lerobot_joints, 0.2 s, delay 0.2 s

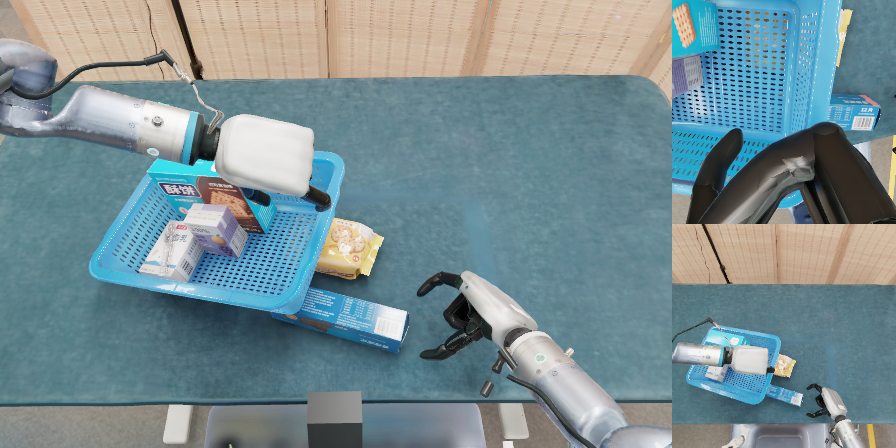R joints 17 -90 2 -123 -54 69 -22, 260 -116 77, -1 88 -47, 99 -4 -9, 86, tips -25 77 133, -33 149 136, -34 78 86, -46 79 69, -62 78 62. L joints -74 -63 5 -72 134 68 -19, 368 68 211, -10 -8 -99, -19 -98 10, 63, tips 24 86 125, 39 138 134, 37 79 83, 48 81 66, 63 82 57. Camera 1 -6 694, 57 3 -82, 3 -100 -1
{"right_j1.pos": 17.3, "right_j2.pos": -89.7, "right_j3.pos": 2.1, "right_j4.pos": -123.0, "right_j5.pos": -54.2, "right_j6.pos": 69.4, "right_j7.pos": -21.8, "right_grip.pos": 86, "right_thumb_x.pos": -25.0, "right_thumb_y.pos": 77.4, "right_thumb_z.pos": 133.0, "right_index_x.pos": -32.9, "right_index_y.pos": 149.0, "right_index_z.pos": 135.7, "right_middle_x.pos": -34.5, "right_middle_y.pos": 78.1, "right_middle_z.pos": 85.5, "right_ring_x.pos": -46.5, "right_ring_y.pos": 79.0, "right_ring_z.pos": 69.4, "right_little_x.pos": -61.9, "right_little_y.pos": 78.2, "right_little_z.pos": 62.0, "left_j1.pos": -73.6, "left_j2.pos": -62.7, "left_j3.pos": 4.8, "left_j4.pos": -71.9, "left_j5.pos": 134.1, "left_j6.pos": 67.6, "left_j7.pos": -18.5, "left_grip.pos": 64, "left_thumb_x.pos": 23.9, "left_thumb_y.pos": 86.4, "left_thumb_z.pos": 125.2, "left_index_x.pos": 39.1, "left_index_y.pos": 138.2, "left_index_z.pos": 134.4, "left_middle_x.pos": 37.3, "left_middle_y.pos": 79.0, "left_middle_z.pos": 83.1, "left_ring_x.pos": 47.6, "left_ring_y.pos": 81.0, "left_ring_z.pos": 65.6, "left_little_x.pos": 63.1, "left_little_y.pos": 81.5, "left_little_z.pos": 57.0}

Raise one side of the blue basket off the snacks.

{"right_j1.pos": 17.3, "right_j2.pos": -89.6, "right_j3.pos": 2.1, "right_j4.pos": -123.0, "right_j5.pos": -54.1, "right_j6.pos": 69.4, "right_j7.pos": -21.8, "right_grip.pos": 84, "right_thumb_x.pos": -25.0, "right_thumb_y.pos": 77.4, "right_thumb_z.pos": 133.0, "right_index_x.pos": -32.9, "right_index_y.pos": 149.0, "right_index_z.pos": 135.7, "right_middle_x.pos": -34.5, "right_middle_y.pos": 78.1, "right_middle_z.pos": 85.5, "right_ring_x.pos": -46.5, "right_ring_y.pos": 79.0, "right_ring_z.pos": 69.4, "right_little_x.pos": -61.9, "right_little_y.pos": 78.2, "right_little_z.pos": 62.0, "left_j1.pos": -77.9, "left_j2.pos": -64.9, "left_j3.pos": 5.6, "left_j4.pos": -67.8, "left_j5.pos": 136.3, "left_j6.pos": 68.7, "left_j7.pos": -21.4, "left_grip.pos": 60, "left_thumb_x.pos": 23.9, "left_thumb_y.pos": 86.4, "left_thumb_z.pos": 125.2, "left_index_x.pos": 39.1, "left_index_y.pos": 138.2, "left_index_z.pos": 134.4, "left_middle_x.pos": 37.3, "left_middle_y.pos": 79.0, "left_middle_z.pos": 83.1, "left_ring_x.pos": 47.6, "left_ring_y.pos": 81.0, "left_ring_z.pos": 65.6, "left_little_x.pos": 63.1, "left_little_y.pos": 81.5, "left_little_z.pos": 57.0}
